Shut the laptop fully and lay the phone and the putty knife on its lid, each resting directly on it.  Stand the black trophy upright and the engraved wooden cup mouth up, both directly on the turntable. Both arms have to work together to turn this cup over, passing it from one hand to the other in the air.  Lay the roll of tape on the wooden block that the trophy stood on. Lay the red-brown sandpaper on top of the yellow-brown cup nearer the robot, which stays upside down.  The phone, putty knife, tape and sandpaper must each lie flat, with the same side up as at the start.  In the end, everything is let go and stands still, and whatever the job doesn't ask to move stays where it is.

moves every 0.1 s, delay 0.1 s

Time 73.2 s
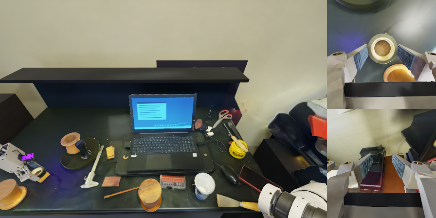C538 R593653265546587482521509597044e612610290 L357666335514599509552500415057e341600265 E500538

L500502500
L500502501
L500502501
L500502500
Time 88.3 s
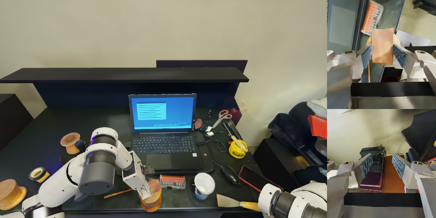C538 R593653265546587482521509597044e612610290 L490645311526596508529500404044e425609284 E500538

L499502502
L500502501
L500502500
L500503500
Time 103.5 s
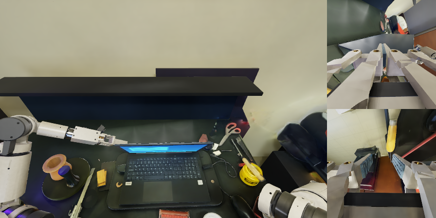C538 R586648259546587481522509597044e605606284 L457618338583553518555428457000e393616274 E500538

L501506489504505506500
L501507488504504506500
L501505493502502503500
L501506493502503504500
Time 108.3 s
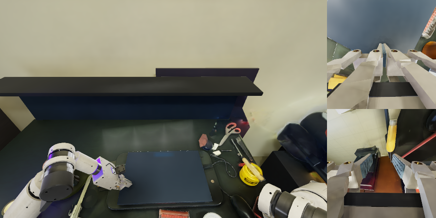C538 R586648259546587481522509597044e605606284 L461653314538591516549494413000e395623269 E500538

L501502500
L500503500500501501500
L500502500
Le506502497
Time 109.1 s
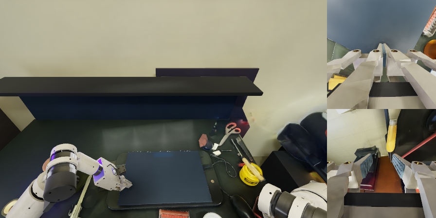C538 R586648259546587481522509597044e605606284 L461654314537591516548496413000e397623268 E500538

hold
L500501499501500501500
L500502498
L500501498
L500501499500501501500
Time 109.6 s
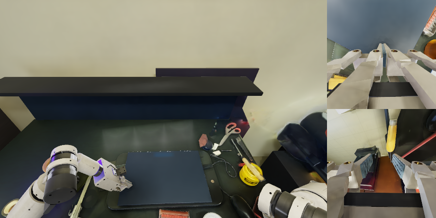C538 R586648259546587481522509597044e605606284 L461654314537591517548496413000e397623267 E500538

L500502500
L500502500e506503496
L500503500501501501500e507503495
L500503499
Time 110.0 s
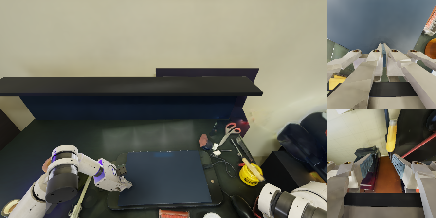C538 R586648259546587481522509597044e605606284 L461655314536592516547497412000e398624267 E500538

L500502499501500502500
L500502500
L500502500
L500503500500501501500
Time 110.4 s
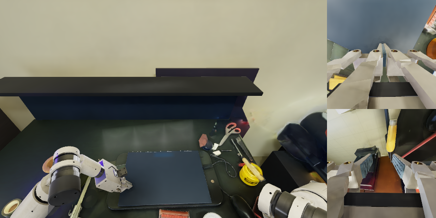C538 R586648259546587481522509597044e605606284 L461655314535592517547499412000e399624267 E500538

L500500500500500500500
L500500500
hold
hold
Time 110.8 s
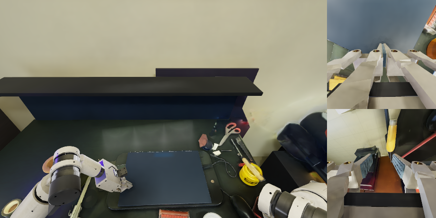C538 R586648259546587481522509597044e605606284 L461655314535592517547499412000e399624267 E500538

L500483500
L500466500
L493464508501501500540
L485467514501501500540
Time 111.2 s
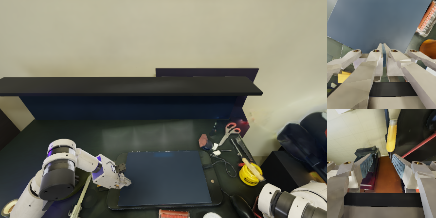C538 R586648259546587481522509597044e605606284 L459645315534592517547499412008e401619272 E500538

L482467516500500500540
L482467516500500500523
L482467516501500500509e486473524
L482467517e481472524
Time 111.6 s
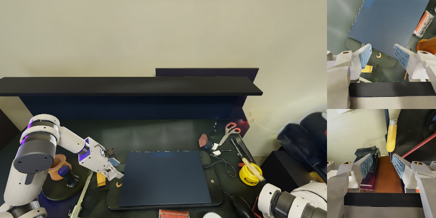C538 R586648259546587481522509597044e605606284 L451630321535592516546498411049e400610280 E500538

L488481511
L497496503
hold
hold
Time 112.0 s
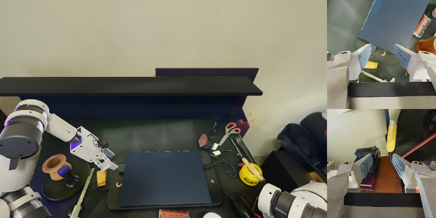C538 R586648259546587481522509597044e604606283 L448626324535592517546499411050e396605284 E500538

R499505503501500497500e495501500
R499515510503497490500e485503498
R501522516504494486500e478506496
R502518513504495489500e483505496
R501507504502498495500e492502498
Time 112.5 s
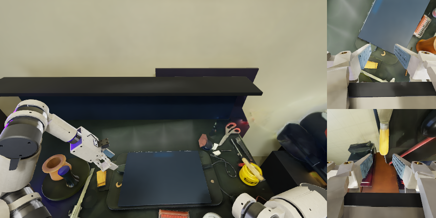C538 R586656264560579490517500599044e599607283 L448626324534592517547499411050e396605284 E500538

hold
hold
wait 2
R499506500
R498512500
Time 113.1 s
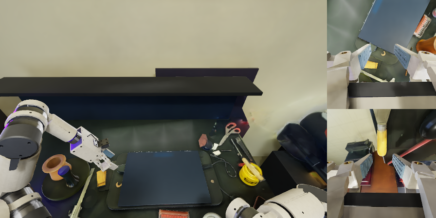C538 R586656264560579490517500599044e598608282 L448626324534592517547499411050e396605284 E500538

R499514499
R499514499
R499513499
R499513499
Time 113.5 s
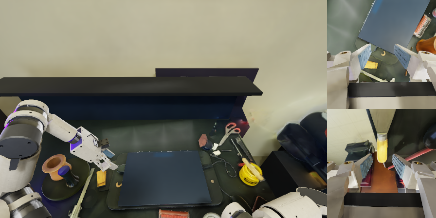C538 R585662264560579490517500599044e598609281 L448626324534592517547499412050e396605284 E500538

R499507500
R500501500499500500460
R500500500499500500460
R500500500500500500468
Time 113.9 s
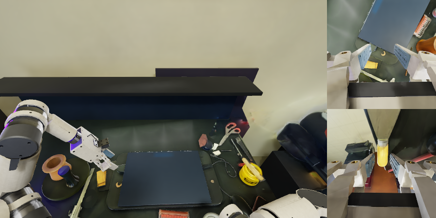C538 R585665264561579489517500599028e598610280 L448626324534592517547499412050e396605284 E500538

R500500500500500500478
R500500500500500500478
R500500499500500500478
R500495499
R500491500
R500475500
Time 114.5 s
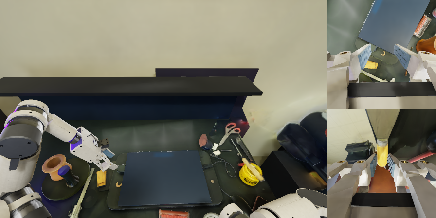C538 R585663264561579489517500599023e598609281 L448626324534592517547499412050e396605284 E500538

R500459500
R498476501
R498496501e499494504
hold
